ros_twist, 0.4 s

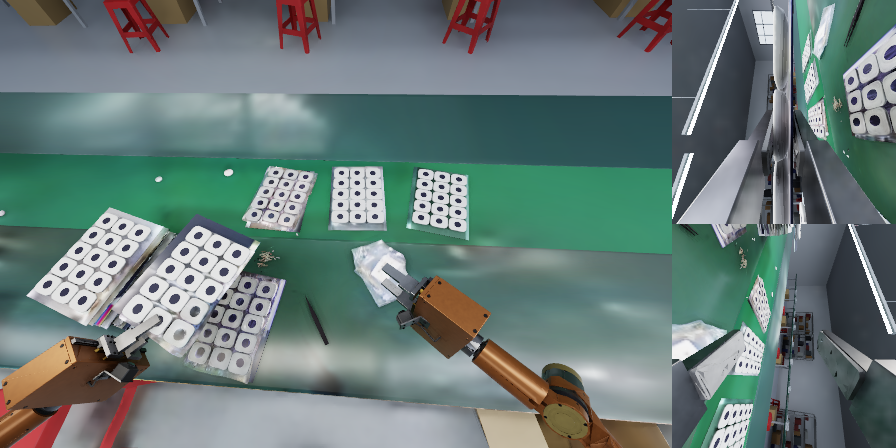R 712 -242 165, 68 72 -14, 11 10 99, 52. L 620 165 166, 69 -72 -2, -1 1 -100, 10. Base. Camera 559 -168 626, 50 5 -86, 4 -100 -4

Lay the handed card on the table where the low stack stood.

right_twist: {linear: {x: -0.098, y: 0.125, z: 0.021}, angular: {x: 0.15, y: -0.17, z: 0.12}}
right_gripper: {position: 0.050}
left_twist: {linear: {x: 0.025, y: -0.274, z: 0.026}, angular: {x: -0.02, y: 0.00, z: -0.03}}
left_gripper: {position: 0.000}
cmd_vel: {linear: {x: 0.000, y: 0.000}, angular: {z: 0.000}}
